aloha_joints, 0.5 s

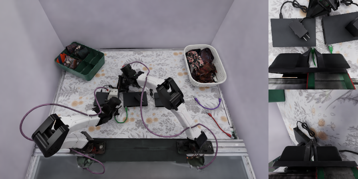R joints 43 142 111 -20 -24 48, 370 163 15, 15 68 -72, 12 -73 -67, 0. L joints -43 71 24 -3 -25 -29, 235 161 26, 72 -8 -69, -9 -100 3, 12. Camera -188 19 950, 52 2 -85, 0 -100 -2
[-0.758, 1.233, 0.411, -0.057, -0.443, -0.511, 0.13, 0.745, 2.485, 1.936, -0.344, -0.411, 0.840, 0.00]

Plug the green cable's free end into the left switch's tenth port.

[-0.756, 1.230, 0.429, -0.103, -0.441, -0.508, 0.00, 0.741, 2.507, 1.979, -0.370, -0.435, 0.829, 0.00]
